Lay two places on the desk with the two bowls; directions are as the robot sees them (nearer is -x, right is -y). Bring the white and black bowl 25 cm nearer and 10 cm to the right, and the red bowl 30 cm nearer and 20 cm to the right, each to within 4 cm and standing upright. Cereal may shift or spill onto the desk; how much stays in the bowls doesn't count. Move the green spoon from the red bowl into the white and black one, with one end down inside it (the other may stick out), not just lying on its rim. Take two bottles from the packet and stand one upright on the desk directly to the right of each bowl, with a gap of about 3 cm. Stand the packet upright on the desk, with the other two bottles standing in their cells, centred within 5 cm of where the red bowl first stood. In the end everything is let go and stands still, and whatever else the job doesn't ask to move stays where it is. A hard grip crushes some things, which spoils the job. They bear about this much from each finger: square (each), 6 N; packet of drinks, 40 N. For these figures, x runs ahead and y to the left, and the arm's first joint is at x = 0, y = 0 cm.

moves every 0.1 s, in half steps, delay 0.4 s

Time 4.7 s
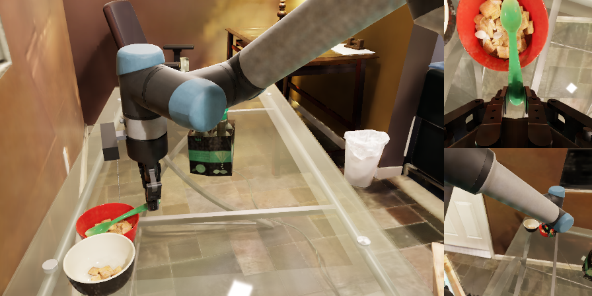C526 R463610408497600509469491595021

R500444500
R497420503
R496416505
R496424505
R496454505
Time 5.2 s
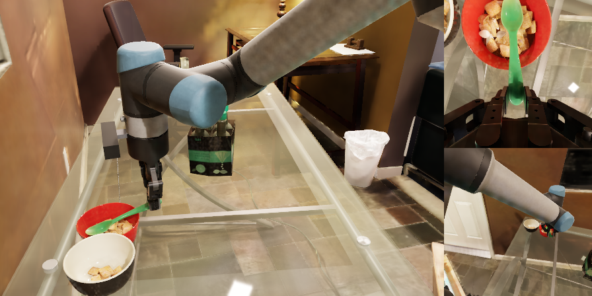C526 R464608407498600507469492595020

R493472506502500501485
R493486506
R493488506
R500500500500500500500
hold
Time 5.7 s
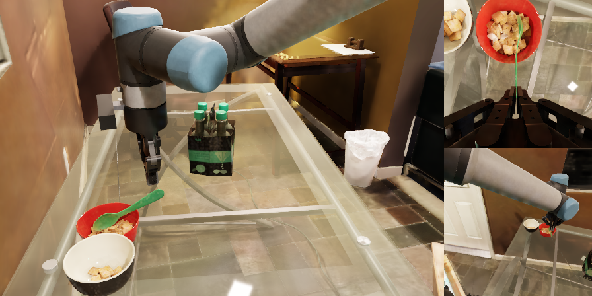C526 R464596407498600507469493595002

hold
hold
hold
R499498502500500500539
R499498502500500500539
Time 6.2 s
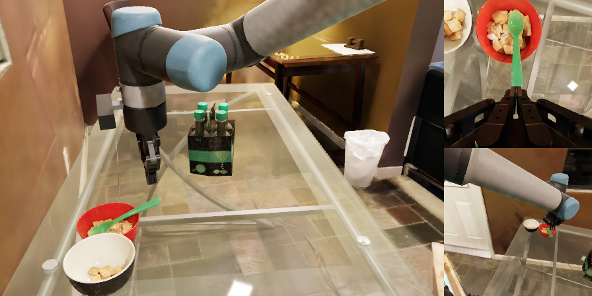C526 R464596407499600507469493595001

R497514501502500501538
R497530503501500503526
R497548503501500503513
R499554502
R502558501
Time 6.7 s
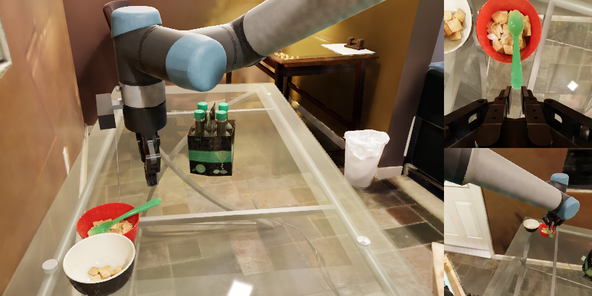C526 R464596407499600507469493595021

R504556500
R504548500498502499491
R504540500498502499491
R505526498499500497491
R506516496
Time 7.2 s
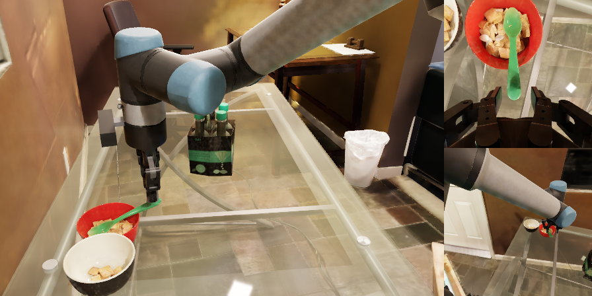C526 R463605408497600509469491595040

R506510496499500497469
R503508497500500500469
R503508497500500500470
R503504497500500500480
R503502497498500499480
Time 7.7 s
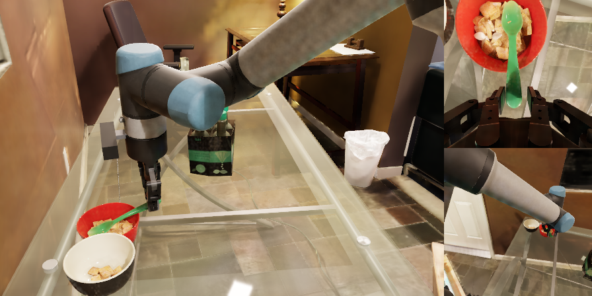C526 R463610409497600509469491595030

R503500499498500499480
R503486499
R500470500
R499442502
R496420505
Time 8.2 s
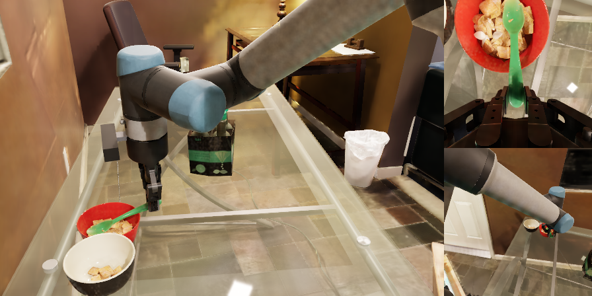C526 R463611408497600508469491595020

R496416505
R493424506
R493452506
R493470506
R496486505
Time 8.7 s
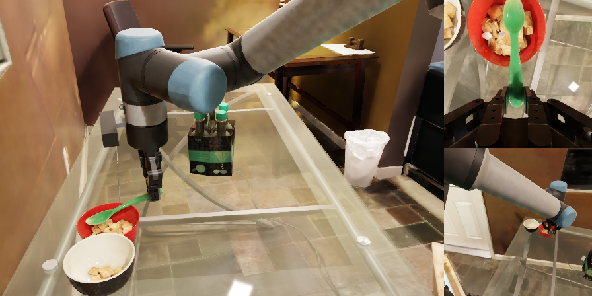C526 R464602408498600507469493595020

R496486505
R494488504
R494488504
R497490503
R499494502
R499496502
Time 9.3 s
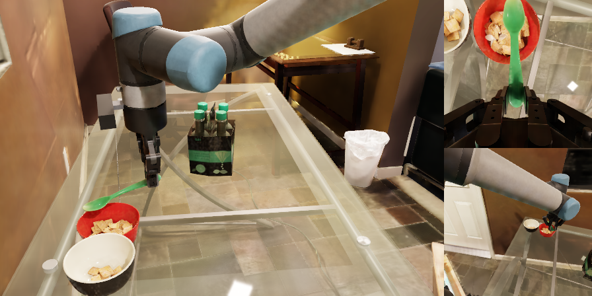C526 R464596408498600507469493595020

hold
hold
hold
hold
R504494482500500496490
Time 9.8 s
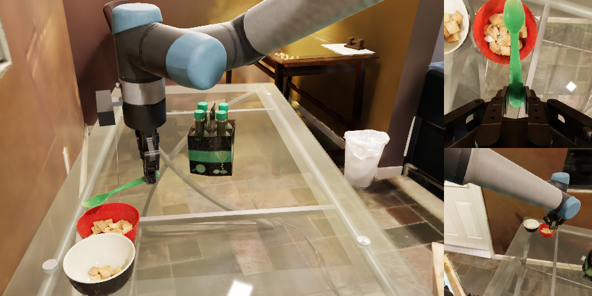C526 R463595408497600508469492595020

R508486464499500493490
R514476432500500487490
R519470410499500482490
R526478382498502475490
R530488368497502472490
R521526391499502478490
R512556422500500485490
R502576461499500493490
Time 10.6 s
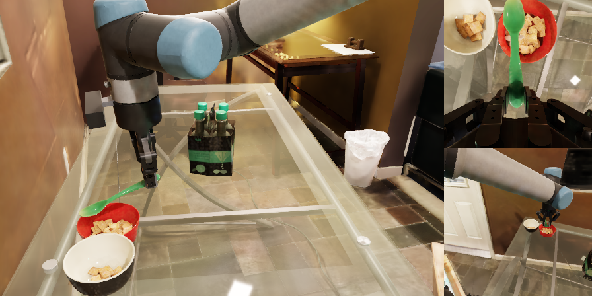C526 R466590395507600507469495595020

R500574480
R501560494
R504548495
R507528494
R507520494
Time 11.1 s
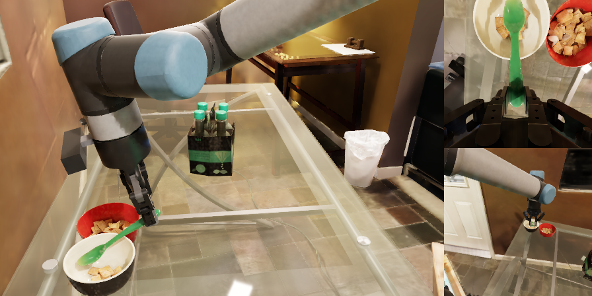C526 R468597377519598507470499595020

R507514494499500497515
R507512494499500497515
R507512494499500497515
R507512494499500497509
R503508497
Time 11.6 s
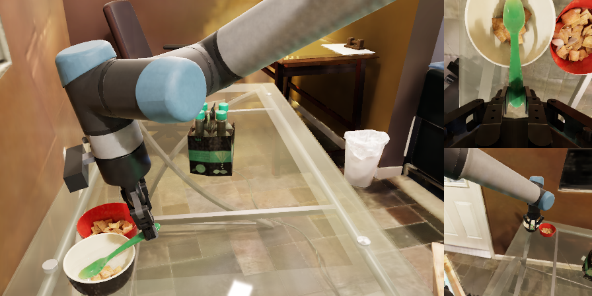C526 R468603377519598507470499595020

R503504499
hold
hold
hold
R496484498
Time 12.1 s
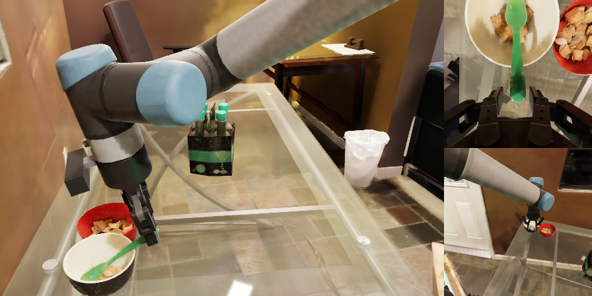C526 R469604377519598506470500595036

R493464497
R474444479504502506500
R458434461508506512500
R436456429513512524495
R425482410516518532495
R427500409518518533493
R439500421516516527500
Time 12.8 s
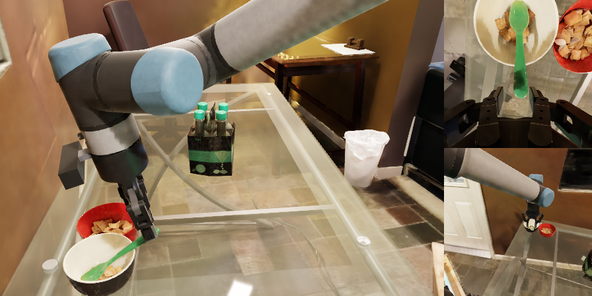C526 R467599374519598507470499595036

R461498447512510517500
R475500464508508510500
R489498486503504503500
R495498496
R498498499
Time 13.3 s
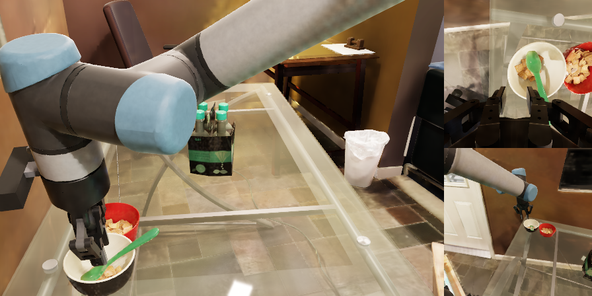C526 R453596356500598518484482597029

R497498501
R497498501
R497496503
hold
hold
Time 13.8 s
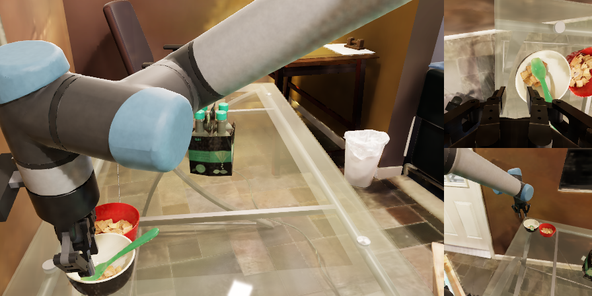C526 R451597353498598520487480597029

hold
R498512504
R497528507
R498550510
R500564513
R504562511
R505554509
R504540506500498500488
R505534504500498500488
R505520503500500500488
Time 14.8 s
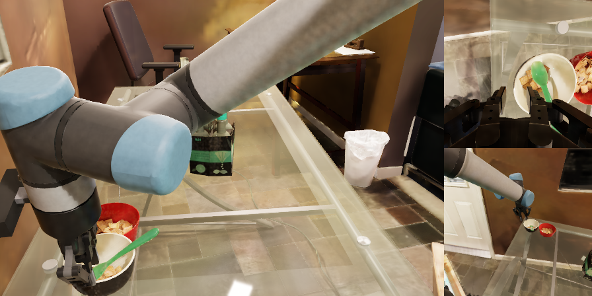C526 R449605355497598520487480597029

R507512499
R505506498499500497484
R505508498499500497484
R505506498499500497485
R503502499
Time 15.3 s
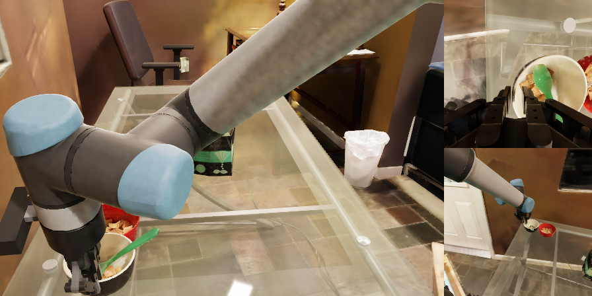C526 R449611356496598521487479597016

R503502499500500500495
R503502499500500500495
R503496499
R503488499
R503472499
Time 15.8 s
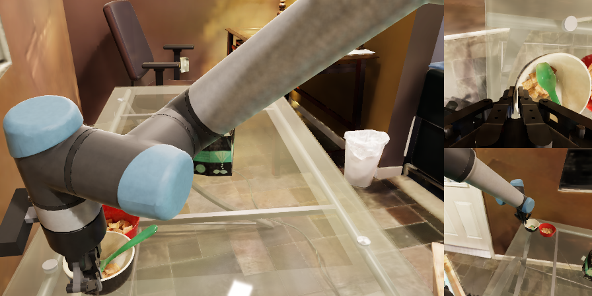C526 R449612356497598520487480597005

R500454500
R497446501
R495446502
R492462503
R492474503
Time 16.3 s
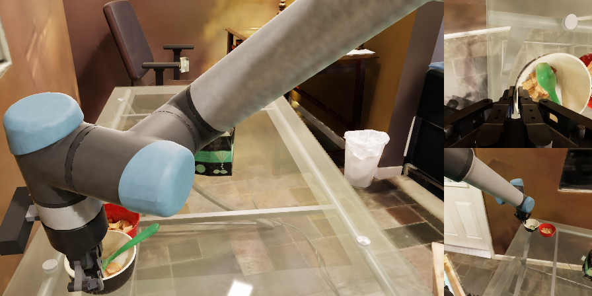C526 R450610356498598520487480597005

R492486503
R493486501
R493486501
R495486502
R495490502
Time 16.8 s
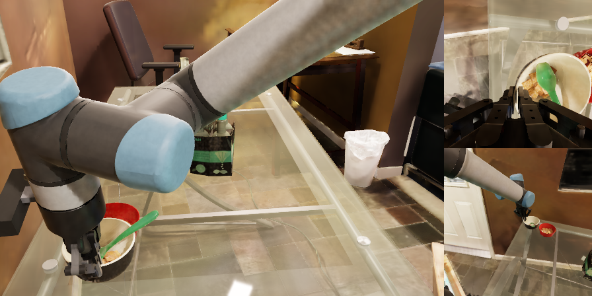C526 R451604356498598520486480597005

R497494501
hold
hold
hold
hold
R520496500
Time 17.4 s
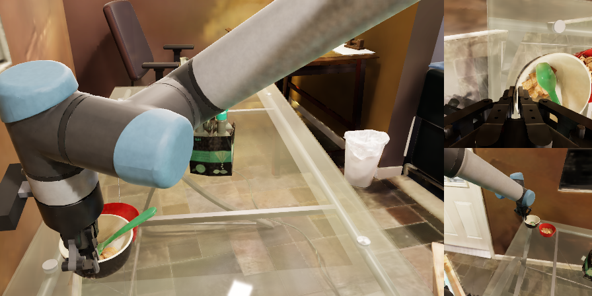C526 R450602356497598520487480597005

R540492499500502500495
R578488498500506500495
R600486498500508500495
R629488497500510500495
R638490497500512500495
R647498497500512500495
R645502496499512497495
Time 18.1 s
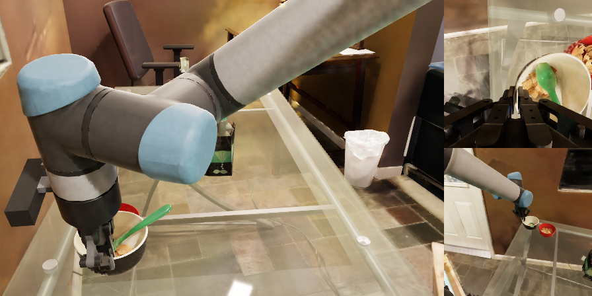C526 R459600356497598520489479597005

R647512495499510497495
R646516494499512497495
R630534496500510500495
R614546497500510500495
R569558499
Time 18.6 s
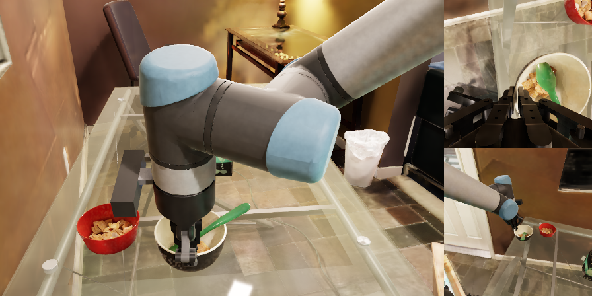C526 R490598355499598520497480598005

R534558498
R508548497
R508538497
R508522497
R508514497
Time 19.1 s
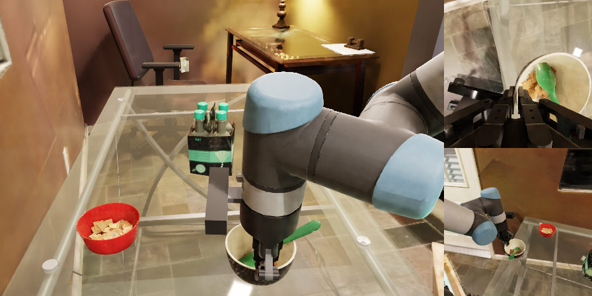C526 R513606355500598521504479598005

R506508496499500497523
R506508496499500497523
R506508496499500497523
R506506496498500499512
R505504498
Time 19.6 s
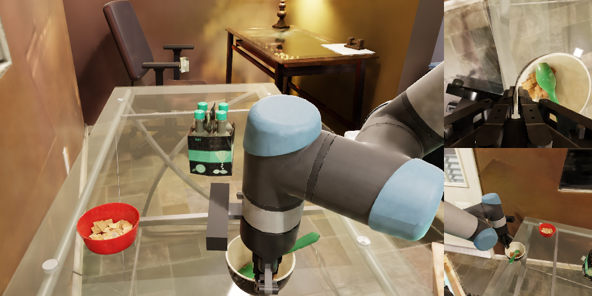C526 R514611355500598521504479598005

R503504499
hold
hold
hold
R500480496
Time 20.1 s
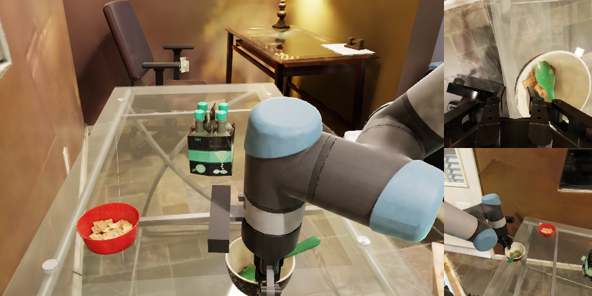C526 R514612355500598520504480598028

R500460491
R492424488
R484400486
R439408509504500502500
R398434530
R367468549
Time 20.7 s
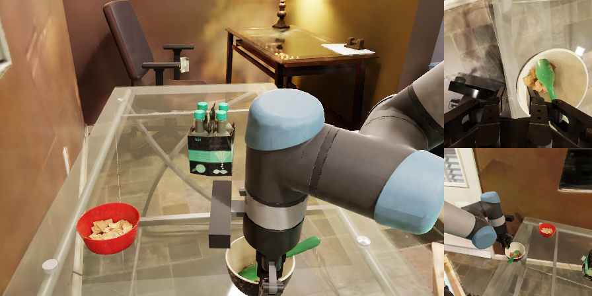C526 R515608353501598520504480598028

R366482553504500502500
R364492556
R364492556504500500500
R364496556
R365502555504500500500
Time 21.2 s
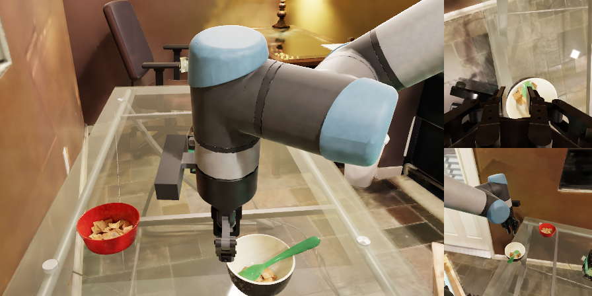C526 R497593358501598521504479598028

R365510555
R366516553506500501500
R383522548
R402522541
R432516528
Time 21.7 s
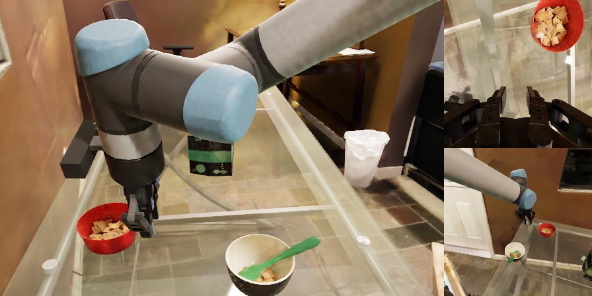C526 R467593370501597524504476597028

R452510518
R477504507
R488500503
R495498502
R495498502
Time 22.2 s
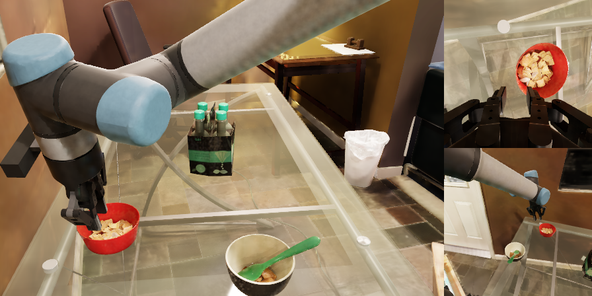C526 R445598379501597526504474597028

R496498500
hold
hold
hold
hold
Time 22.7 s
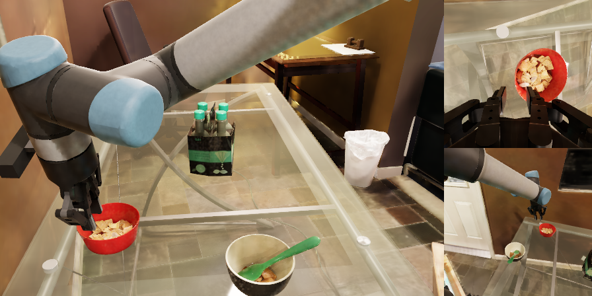C526 R443599380501597526504474597028

R500516504
R500532509
R500554513
R502566514
R505566513
R508556512
R507542508501500498488
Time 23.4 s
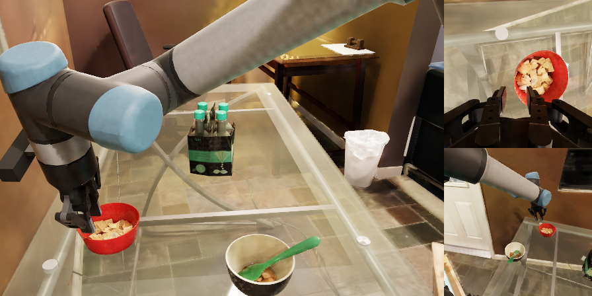C526 R442601381501596526504474596028

R508536506501500498488
R508522502501500498488
R509514500
R507508499498500499484
R508508497498500499484
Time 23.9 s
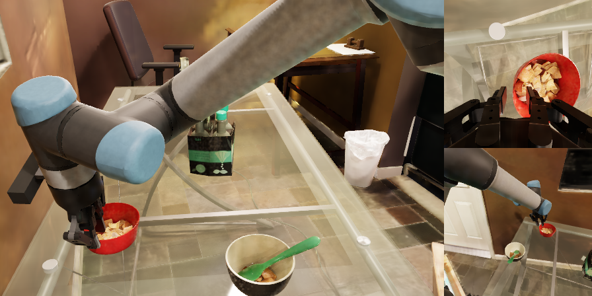C526 R442612384500596527504473596022

R508508497499500497485
R505504498
R504504500
R503502499
R503496499
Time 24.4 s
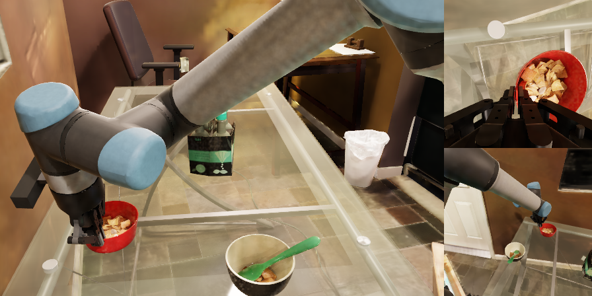C526 R442614384500596527504473596004

R503490499
R501472498
R500456500
R497446501
R495448502
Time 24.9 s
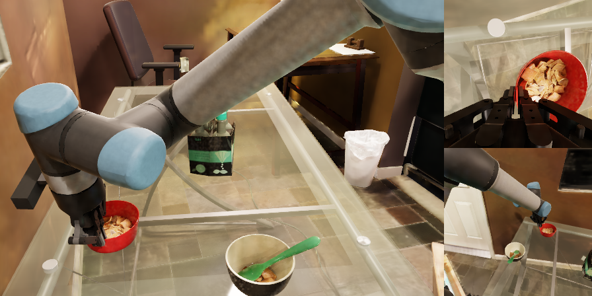C526 R443614384501596527504473596004

R495462502
R495476502
R495486502
R495488502
R495488502
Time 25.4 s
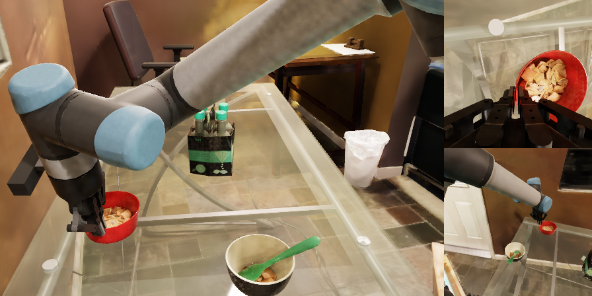C526 R444607384502596526503474596004

R497492501
R497494501
R497496501
hold
hold
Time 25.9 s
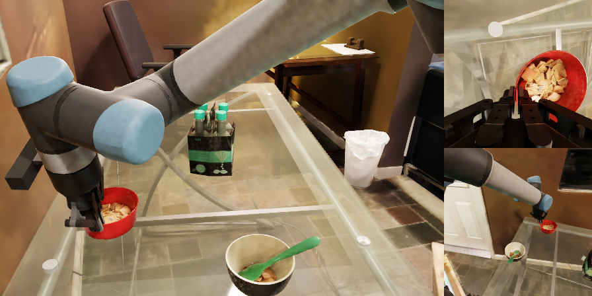C526 R443605384502596527504473596004

hold
R520496505
R538494509
R576490517
R597490523
R625488529
R636488529
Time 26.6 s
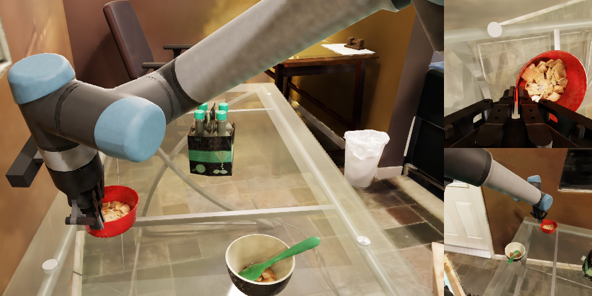C526 R443605384501596527504473596004

R644492531
R644496531
R642502530
R645504529
R643510528
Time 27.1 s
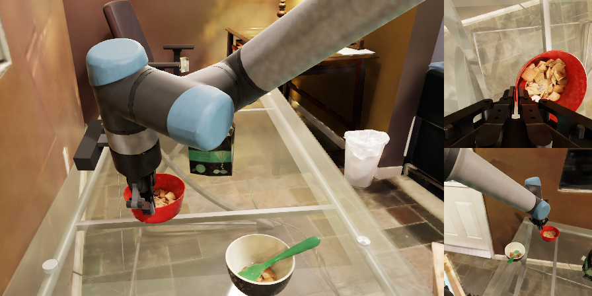C526 R469601391501596527504473596004

R642514530
R642520530
R643522528
R628536523
R614546519
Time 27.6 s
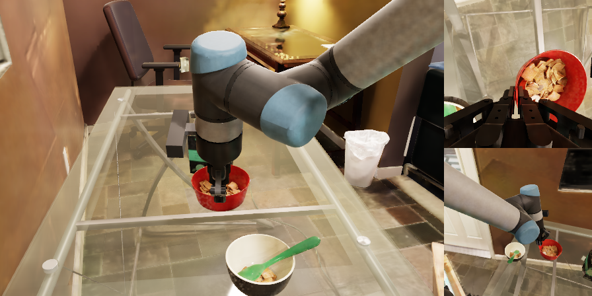C526 R501600398501596527504473596004

R570556510
R535558501
R507550494
R508540493
R506524492
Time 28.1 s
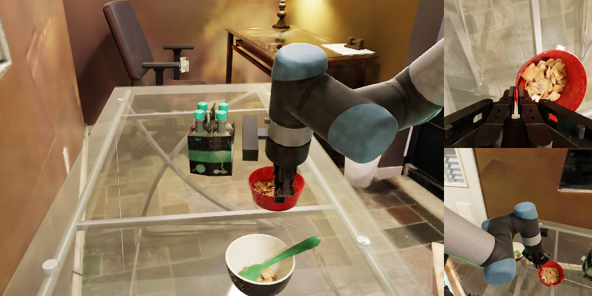C526 R529606405501596527504473596004

R506516492
R506510492496500498524
R506510492498500499524
R503510493498500499524
R503508493498500499512
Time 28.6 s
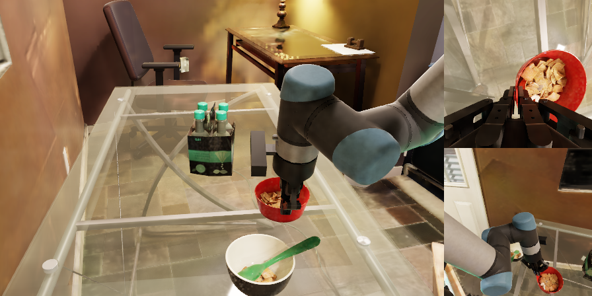C526 R531613406501596528504472596004

R503506495
R503504497
R501502498
hold
hold
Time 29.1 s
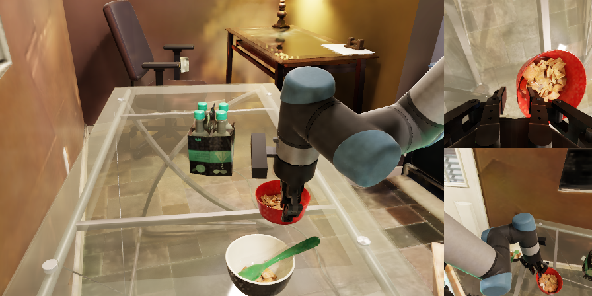C526 R531614405501596527504473596028

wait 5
R500482496
R500464491
R494428495
R485406504499500502500
R466388535495502502500
R455388559493502501500
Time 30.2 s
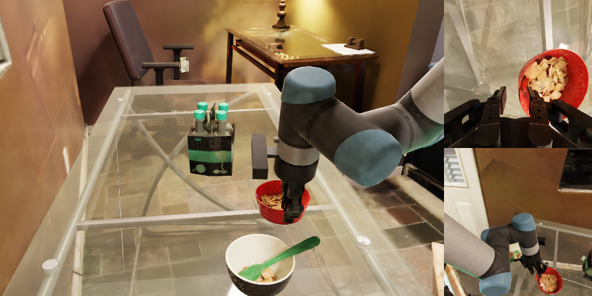C526 R532613404501597526504474596028

R446390579491504500500
R445394581490502502500
R442402588490504502505
R439406591490504502505
R434424600490504502507
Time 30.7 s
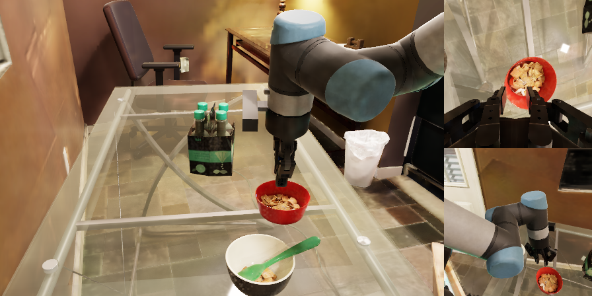C526 R526593410502598521505478598028

R430434604488504501500
R427456612488504501500
R425468615488504501500
R425486615490504502500
R426496613490504502500
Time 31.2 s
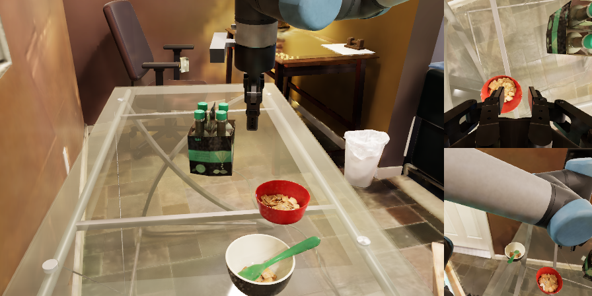C526 R512573430501599512507488599034

R435502598493502501500
R444502584493502501500
R463500558495502502505
R475498541497502501505
R489496519
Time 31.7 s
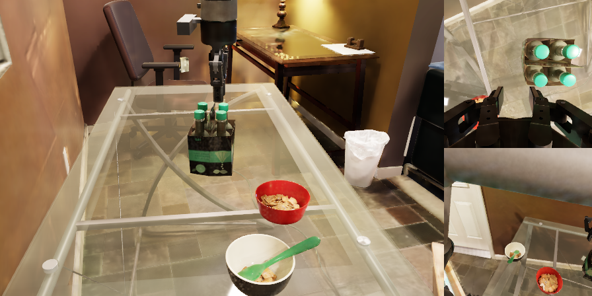C526 R496569455501600503510497599035

R495494511
R498496504
R498494504
R498494504
hold
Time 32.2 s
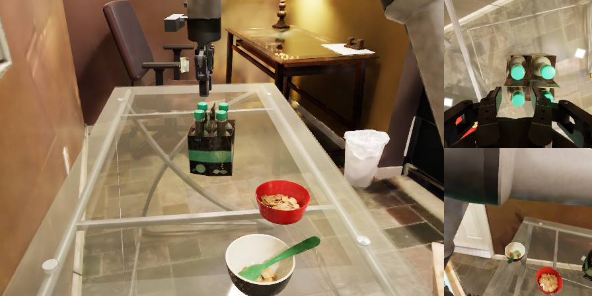C526 R489570465500600500511500599040

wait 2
R490514502
R483530503500498500500
R478552505500496500500
R479562503
R487562500
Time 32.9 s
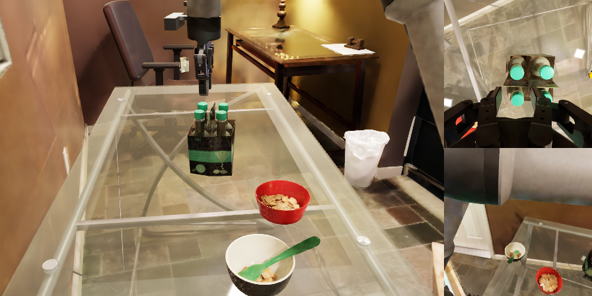C526 R489569465500600500511500599040

R495556497
R502544496498498499493
R503538495498498499493
R503524495498500499493
R503516495
